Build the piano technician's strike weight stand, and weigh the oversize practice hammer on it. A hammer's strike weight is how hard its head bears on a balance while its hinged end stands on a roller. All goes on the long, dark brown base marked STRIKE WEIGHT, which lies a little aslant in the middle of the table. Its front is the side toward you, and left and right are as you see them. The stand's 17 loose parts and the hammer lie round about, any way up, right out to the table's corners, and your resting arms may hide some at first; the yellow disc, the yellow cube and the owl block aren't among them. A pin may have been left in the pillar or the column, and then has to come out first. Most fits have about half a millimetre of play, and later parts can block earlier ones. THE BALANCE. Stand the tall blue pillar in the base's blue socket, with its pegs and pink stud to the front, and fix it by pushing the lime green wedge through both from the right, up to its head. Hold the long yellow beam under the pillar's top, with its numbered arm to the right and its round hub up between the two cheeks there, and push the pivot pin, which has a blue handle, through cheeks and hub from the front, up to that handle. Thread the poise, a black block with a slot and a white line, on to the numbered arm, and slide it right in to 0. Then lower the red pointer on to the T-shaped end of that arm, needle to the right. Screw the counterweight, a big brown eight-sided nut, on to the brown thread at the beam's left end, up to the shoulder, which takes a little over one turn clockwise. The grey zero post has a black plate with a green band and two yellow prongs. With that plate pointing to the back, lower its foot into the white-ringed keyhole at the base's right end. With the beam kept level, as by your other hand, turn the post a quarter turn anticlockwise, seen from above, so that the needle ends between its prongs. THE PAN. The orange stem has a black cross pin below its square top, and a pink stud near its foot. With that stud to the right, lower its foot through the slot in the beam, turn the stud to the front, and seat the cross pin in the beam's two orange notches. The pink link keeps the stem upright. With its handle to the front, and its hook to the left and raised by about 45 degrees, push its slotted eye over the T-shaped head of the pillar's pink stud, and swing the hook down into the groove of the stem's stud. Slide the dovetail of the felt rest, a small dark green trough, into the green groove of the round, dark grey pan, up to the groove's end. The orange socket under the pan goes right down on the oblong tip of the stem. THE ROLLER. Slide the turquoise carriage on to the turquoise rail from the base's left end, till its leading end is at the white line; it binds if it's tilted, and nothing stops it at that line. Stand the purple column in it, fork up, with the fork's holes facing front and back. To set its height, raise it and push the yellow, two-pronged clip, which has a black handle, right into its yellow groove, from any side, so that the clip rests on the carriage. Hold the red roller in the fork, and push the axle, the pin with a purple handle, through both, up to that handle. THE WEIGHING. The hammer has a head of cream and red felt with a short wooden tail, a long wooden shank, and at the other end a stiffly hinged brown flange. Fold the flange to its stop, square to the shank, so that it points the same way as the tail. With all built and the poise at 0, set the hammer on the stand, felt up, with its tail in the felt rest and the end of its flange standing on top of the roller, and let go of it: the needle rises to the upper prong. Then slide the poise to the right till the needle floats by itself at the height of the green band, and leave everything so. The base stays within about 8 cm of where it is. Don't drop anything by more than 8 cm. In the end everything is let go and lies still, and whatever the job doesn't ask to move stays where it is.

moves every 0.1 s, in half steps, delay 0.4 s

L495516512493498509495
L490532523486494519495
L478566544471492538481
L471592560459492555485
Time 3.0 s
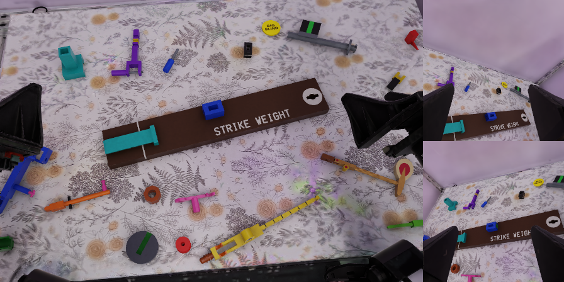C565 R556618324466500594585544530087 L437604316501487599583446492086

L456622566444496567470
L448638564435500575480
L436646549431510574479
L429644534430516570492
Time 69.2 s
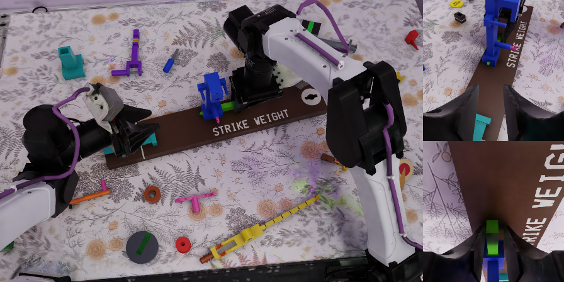C565 R514698362502600502526501403024 L471671343581510557558498418028

hold
hold
R498502498
R498502498
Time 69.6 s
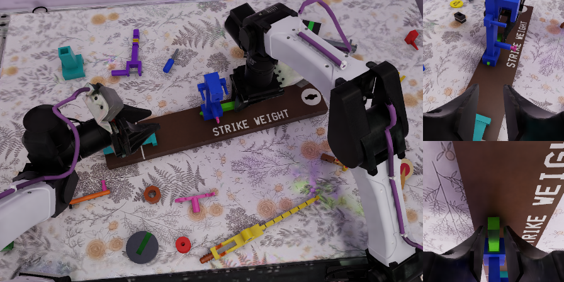C565 R515697362502600503525502403024 L471671343581510557558498418028

R498502498
hold
R498502498
R496502498
R496502498
R498482498
R498460496
R503432492
R505406492
R521388472500498502500
R538380451
R555372420496484504500
R565372401494470505500
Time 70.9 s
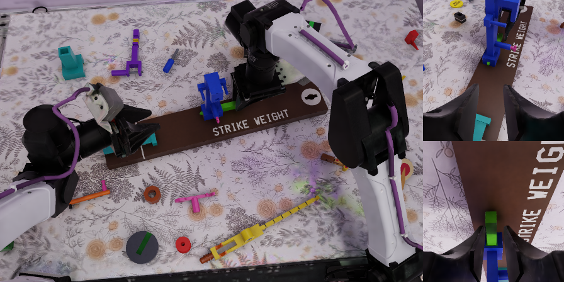C565 R515693362502600502525501403024 L471671343581510557558498418028

R569390373489438509500
R571408358485412513500
R564438359486388519500
R558454366488372525500
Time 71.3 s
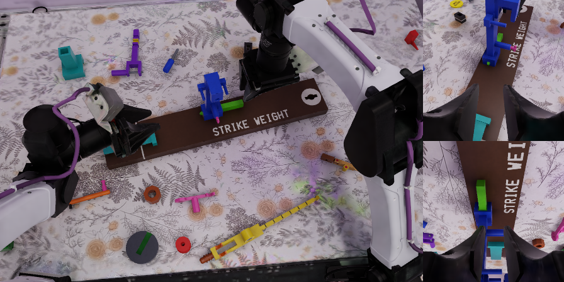C565 R520675356499600504527504404024 L471671343581510557558498418028

R548476382493364530500
R543486395499360536500
R538500409507360541500
R537504421512360545500
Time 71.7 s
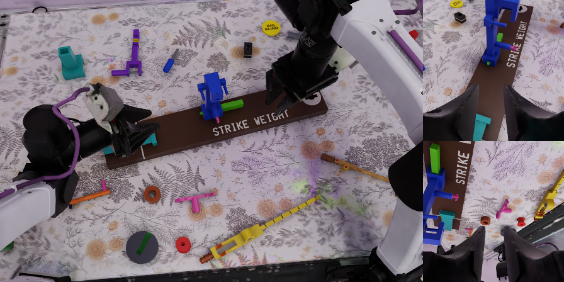C565 R531659338491600500559505420024 L471671343581510557558498418028

R532516433520362550500
R525524444527362555500
R518536455533364559500
R509542469539368564500
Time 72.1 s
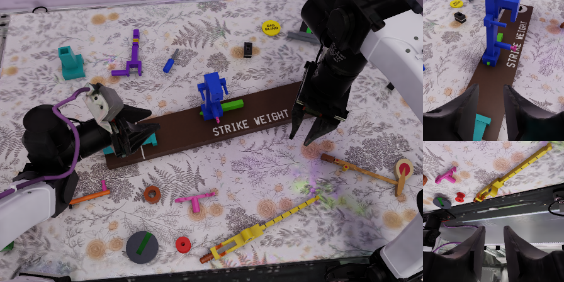C565 R540657323480597489593516468024 L471671343581510557558498418028

R500552478544370566500
R491560485548372568500
R481568490554376571500
R472574496558378575500
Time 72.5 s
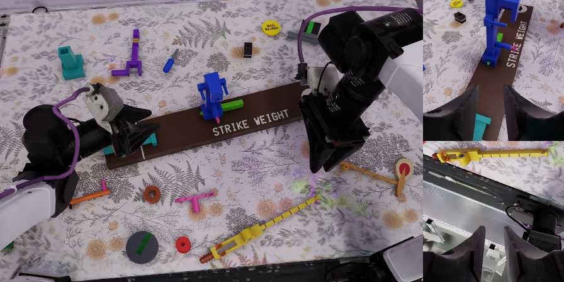C565 R546660312467592480588537529024 L471671343581510557558498418028

R460580499564382578500
R450584502568384578500
R439586505568394576500
R429586506566402574500
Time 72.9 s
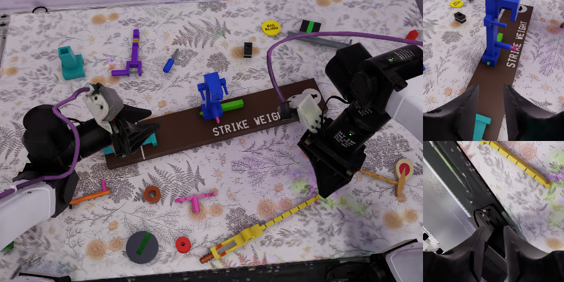C565 R548670306456585473544547576024 L471671343581510557558498418028

R421578509553422563500
R417570509542442552500
R423550513529464539500
R433538510518480528500
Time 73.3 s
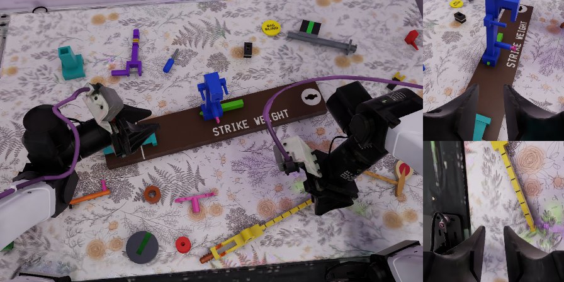C565 R544684302446577468487530594024 L471671343581510557558498418028

R449520512508490521500
R461510509503496516500
R471504506497498512500
R478504498493498509500
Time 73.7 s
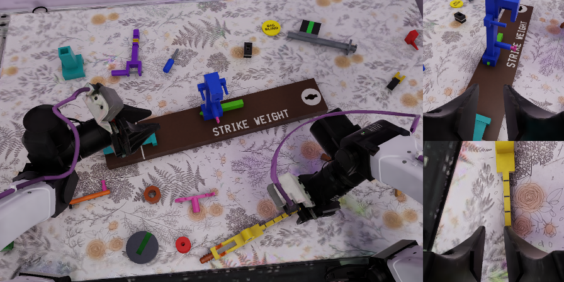C565 R536694301441573466457508590024 L471671343581510557558498418028

R480504494491498507500
R483504492489498507500
R485502493492498505500
R490498495494500503500
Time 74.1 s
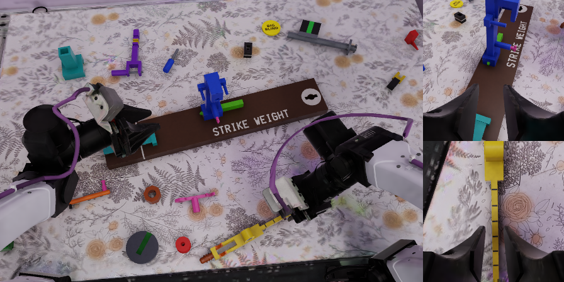C565 R533695302439572468454500589024 L471671343581510557558498418028

R492496499
R496496500
hold
hold
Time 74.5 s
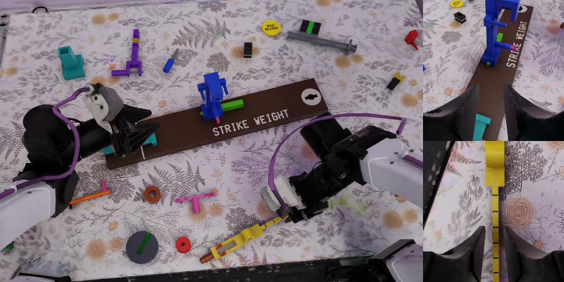C565 R532696302438570465453502588024 L471671343581510557558498418028

hold
R500498504
R500498504
R500498504
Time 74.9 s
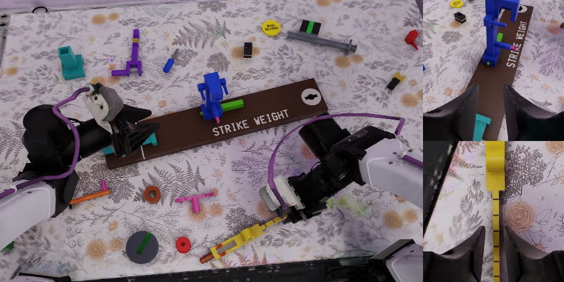C565 R531696301437569464453503588024 L471671343581510557558498418028

R500498504
R500498504
R499498506
R490508501
R482516496
R483522492
R487526491
R493530487
R497532484
R499530486
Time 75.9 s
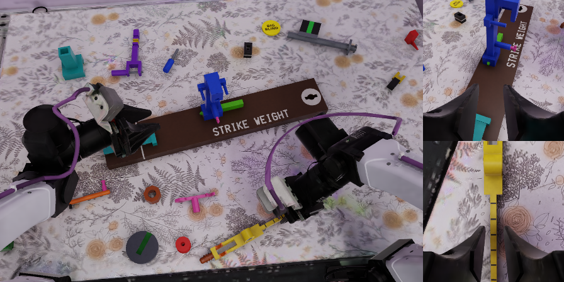C565 R529696301437569464452502588024 L471671343581510557558498418028

R501528488
R503528490
R503528488
R505528488
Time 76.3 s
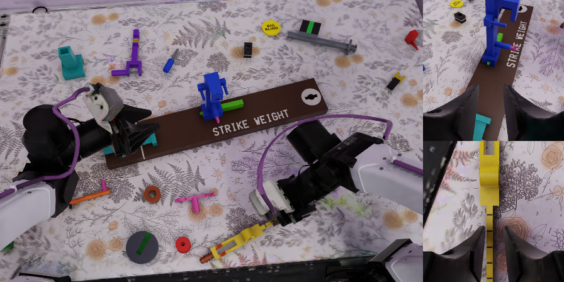C565 R526698300436568464452501588024 L471671343581510557558498418028

R507524489
R511522491
R513520491
R515520491
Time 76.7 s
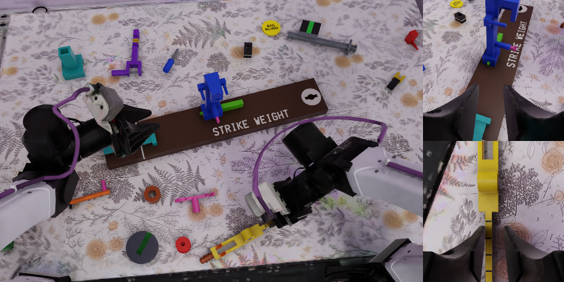C565 R524699300436568464452501588024 L471671343581510557558498418028

R515520491
R515520491
R515516493501500494476
R510510497500500496476
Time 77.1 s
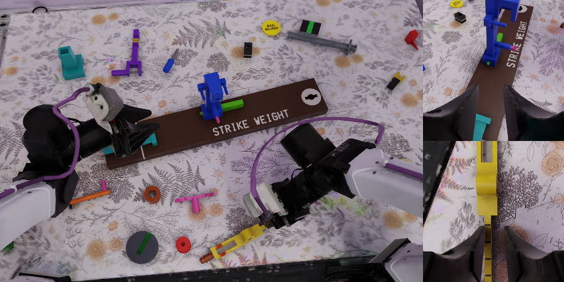C565 R523700300435568465453501588024 L471671343581510557558498418028

R504504500502500498486
R504504502502500500493
R504504500502500500493
R504504502502500500493
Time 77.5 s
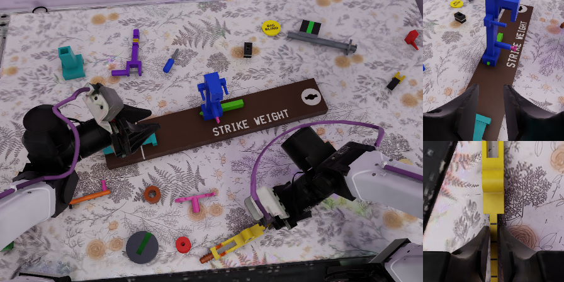C565 R525702298436568464453503588012 L471671343581510557558498418028

R502504500
R502504500
R502504500
R504504500
R504504500
R502504500
R502504498
R502504498
R502504500
R504504500
R504504500
R504504500
R502504500
R502482500 L500502520494494501500
R504460498 L503504538488490503500
R496430522500504498493 L502508574477480506500
R484398547502508500493 L501510600469474509500
R461380599502514504493 L500520610461468513500
R450378638503522508493 L497530606454464516500
R454404659497526506493 L494542594452464518500
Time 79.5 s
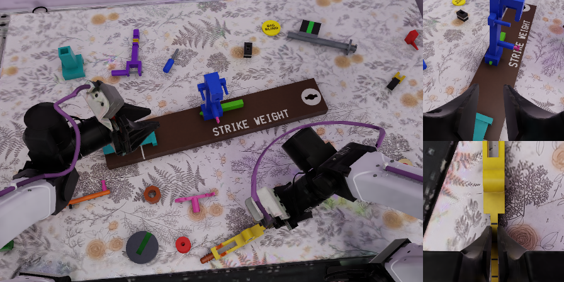C565 R526701298437569464453504588008 L471671345580512559560497420028

R460426661494526503493 L493550584452464520500
R469444650494522503493 L490554571454464522505
R474454640495520506493 L489554563456466522505
R480462615495514506493 L489550553460468525500
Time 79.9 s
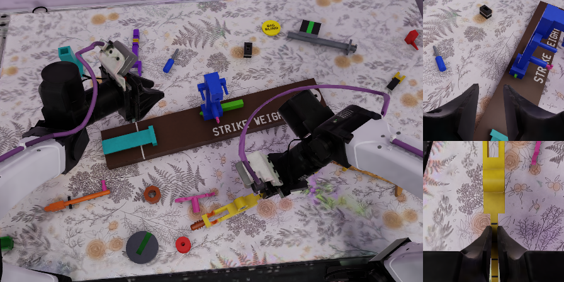C565 R521687314435571471460500592008 L472671362571524566570491429028

R482464595497510506493 L488546547464470525500
R482466569497504506493 L489546539466472525500
R484464551499502508493 L489546535468472525500
R489464529499500508493 L487546531470474525500
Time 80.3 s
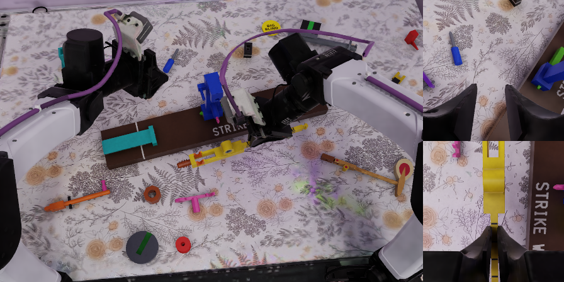C565 R516683339433571479471501596008 L471677374557543569580487442032

R492462517501500510493 L488544527470474525500
R495462512501500510493 L488546525472476528500
R493462511503500510493 L488546523474476528500
R493462511503500510493 L492556525478480524500
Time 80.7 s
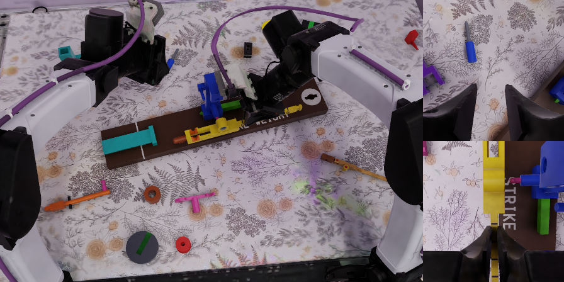C565 R514684349434572480474503596008 L470682382543559568588490453032

R491462513503500510493 L496564528480484520500
R491466511503500510493 L498558526485488515500
R492474505501498510493 L502548522491492509500
R492486497499498508493 L503524512495494506500
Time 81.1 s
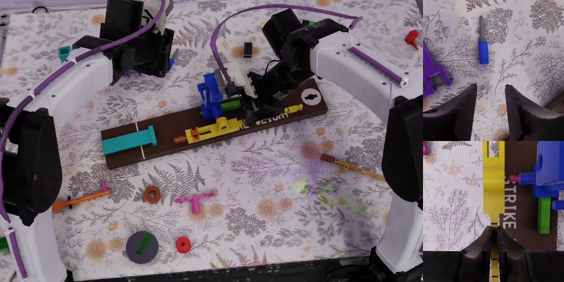C565 R514684349434572478474505596008 L469688387529571565593496463033

R492488497501498506493 L505504508
R492492497 L507492509
R494494497 L507492509
R496494500 L505496506
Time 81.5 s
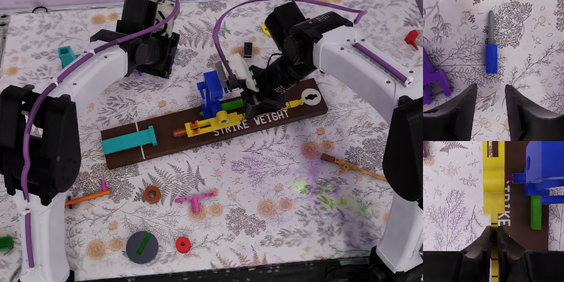C565 R514680351433571480475503597008 L468698390520577560594501467033

R496496500 L506496505
R498496500 L506496505
R498496500 L504502502
R498496500 L502504500
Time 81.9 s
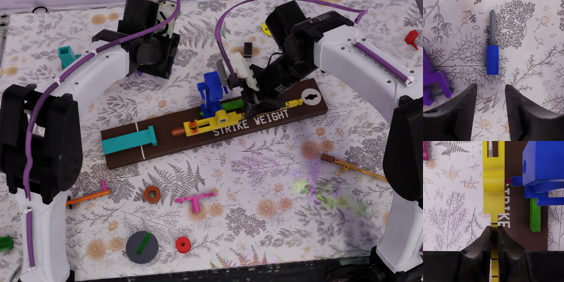C565 R514680351431570479474504597008 L468698391519578560594502467033

R498496500 L500504498
L498502498
hold
hold
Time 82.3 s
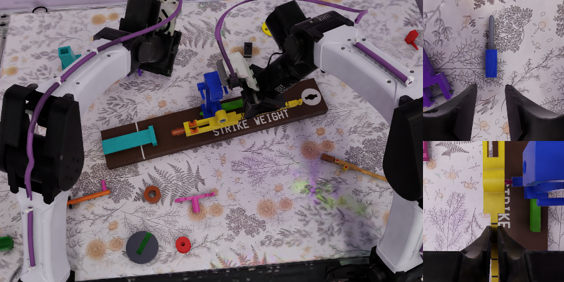C565 R514680351431570479474504597008 L469697391519577561595502468033

hold
hold
hold
hold
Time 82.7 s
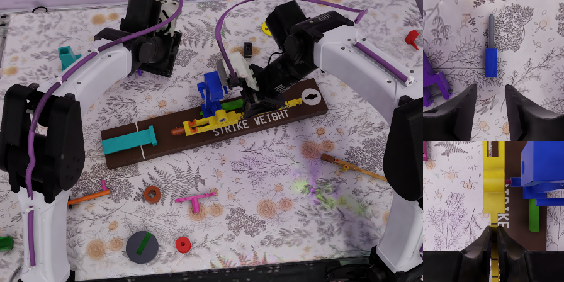C565 R514680351431570480474503597008 L469698391519578560595502468033

R502504498
R502504498
R502504498 L501512508
R500504498 L503522514500502498500
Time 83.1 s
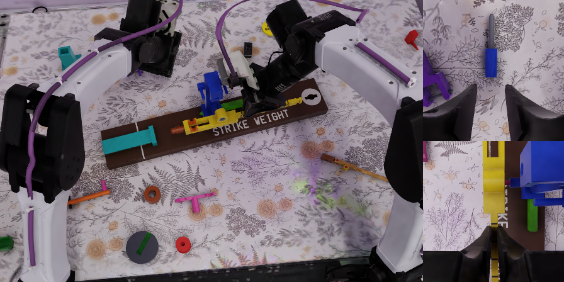C565 R514679351431569480474502597008 L469698391519578560595502468033

R502504498 L505526516
R502504500 L506526523
R502504500 L510518525
R500504498 L510506529506504497500
R500504498 L510502529506504497500
R502504500 L510502527506502497500
L510504525504502496500
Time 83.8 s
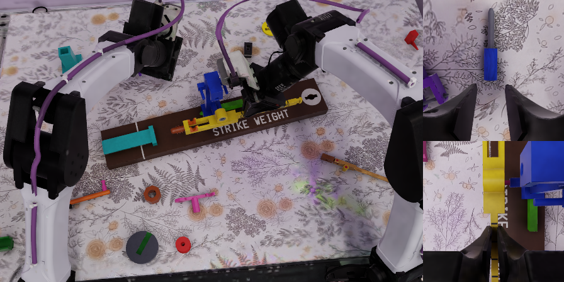C565 R514679351431569480474502597008 L469703391518579558595502468033

L508506521
L508506521
L507502517
L505500514
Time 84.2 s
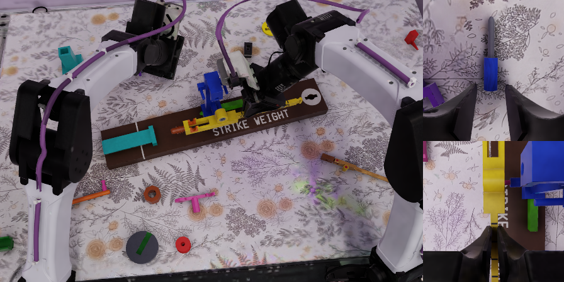C565 R514679351431570480474502597008 L470704393518579558595502468033

L505500510
L503500510
L505500510
L505500510
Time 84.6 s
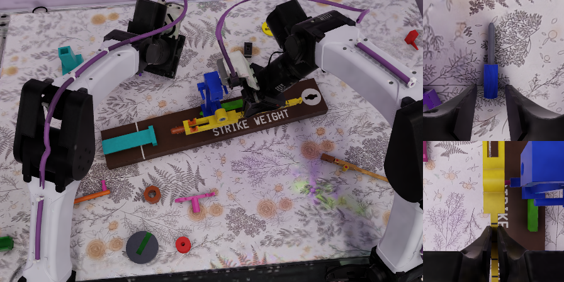C565 R514679351431570480474502597008 L470705395518579559595502468033

L505500508504502498467
L503500506502502498467
L502500504502502500479
L500500502502502500486
L500500500500502500486
L500500500500502500486
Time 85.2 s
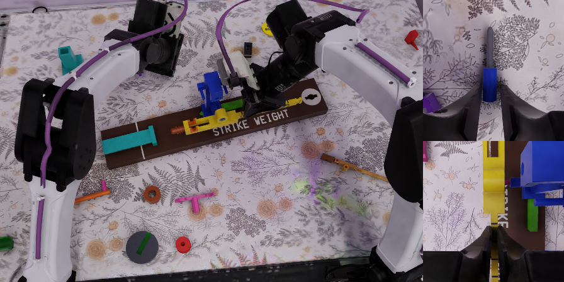C565 R514679351431570480474502597008 L471705396519578559595501468018

hold
hold
hold
hold
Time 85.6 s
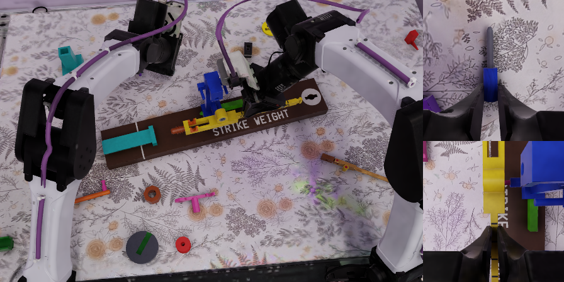C565 R514679351431570480474502597008 L471705396520578560595501468014

R500502482498498500493 L498480498
R499500466496498498493 L498460498
R497500484 L492426481500496500490
R493490509 L485398465500492500490
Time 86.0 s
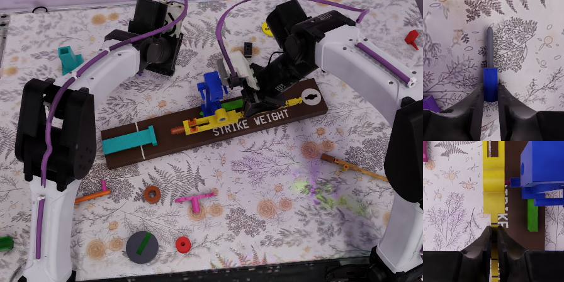C565 R514679351431570480474502597008 L471705396520578560594501467014

R491480529506500503493 L480366426500488498490
R491482535506500503493 L477330398503482494490
R491492531 L479322370505476492490
R494500528 L490334357505474490490
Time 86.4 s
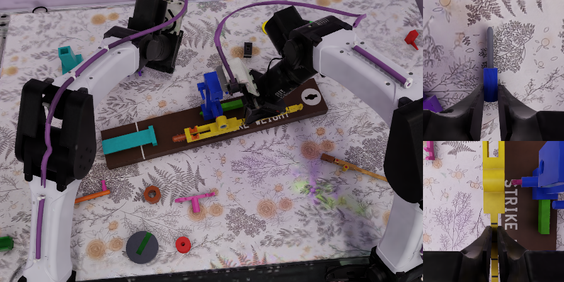C565 R514681348432570477473506596008 L471703396520578559594501467014

R494500528 L500368341501474488490
R496496528 L503400332495472488490
R495494530 L503420326493468485490
R495494530 L505424324495466484490
